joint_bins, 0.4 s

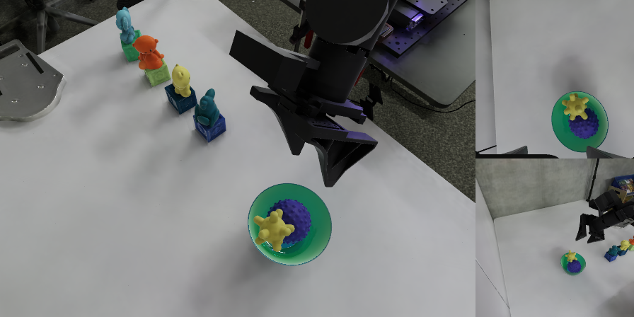R joints 16 141 139 -49 -2 38, 569 193 269, 61 20 -77, -23 -88 -41, 70. Camera 756 258 627, -29 -34 -89, -75 66 -1

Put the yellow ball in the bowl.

done
